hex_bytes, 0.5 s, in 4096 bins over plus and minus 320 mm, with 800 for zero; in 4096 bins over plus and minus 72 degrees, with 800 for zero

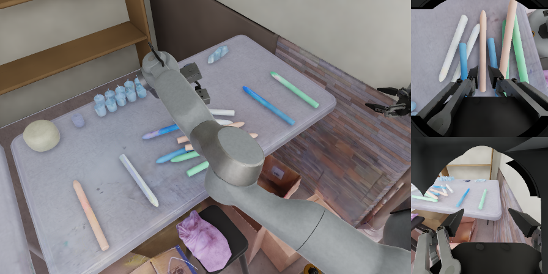R 556 690 704, -72 27 64, 67 2 74, 98. L -29 754 645, 32 93 17, 33 6 -94, 24. Camera 834, -1 79 61, 100 1 0

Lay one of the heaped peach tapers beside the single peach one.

80080080080080080000087B80982281C83E80CB64
